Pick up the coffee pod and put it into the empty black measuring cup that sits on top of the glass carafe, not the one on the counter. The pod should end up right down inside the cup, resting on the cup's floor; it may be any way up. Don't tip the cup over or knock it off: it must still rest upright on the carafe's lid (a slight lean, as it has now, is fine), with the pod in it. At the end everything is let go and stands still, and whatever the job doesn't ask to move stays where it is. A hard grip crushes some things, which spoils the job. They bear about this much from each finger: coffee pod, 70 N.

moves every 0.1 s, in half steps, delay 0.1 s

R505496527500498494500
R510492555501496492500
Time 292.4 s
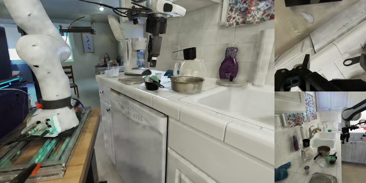C515 R513515391487599511498489599083e407415393

R514490583501494486500
R515488600501494483500
R512486606501496480500
R504488575501498486500
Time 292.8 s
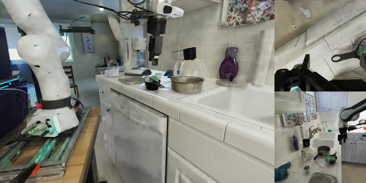C515 R517514404493599510492489599083e406415394

R503490574503498485500
R507490576503498485500
R510490589503498482500
R505492573503500485500
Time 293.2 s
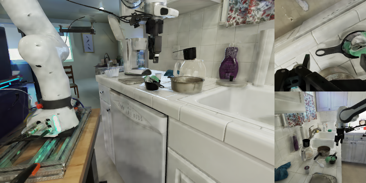C515 R518513413498599510489490599083e404415395

R506494577503498485500
R505494580503498485500
R509494590503498482500
R505496573504498486500
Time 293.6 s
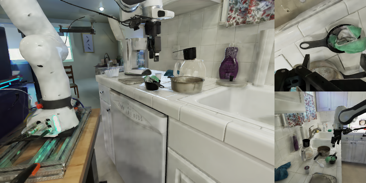C515 R520513425505599510485491598083e403415395

R506498574504498486500
R508498577504498486500
R512500590504498483500
R509502574502498487500
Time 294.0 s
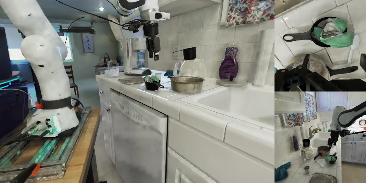C515 R522512436512599511481492598083e403415396

R510506576502498487500
R514508580502498487500
R517510591503496485500
R513510570501498489500
